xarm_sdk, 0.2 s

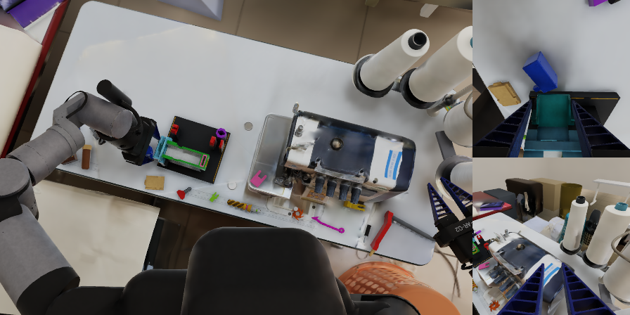R 238 -395 366, 88 37 -29, 41 -91 6, 26. L 374 228 46, -6 -18 -98, 95 -30 0, 59. Camera 145 -1 1159, 18 0 -98, 0 -100 0
right.set_servo_cartesian([238.0, -394.9, 365.7, 168.2, -73.0, 35.3])
right.set_gripper_position(216)
left.set_servo_cartesian([374.4, 227.9, 46.0, 179.9, 11.1, 72.6])
left.set_gripper_position(486)

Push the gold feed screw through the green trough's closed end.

right.set_servo_cartesian([236.1, -385.1, 357.0, 166.1, -72.3, 37.8])
right.set_gripper_position(214)
left.set_servo_cartesian([376.3, 227.3, 52.0, 179.6, 11.2, 72.5])
left.set_gripper_position(495)
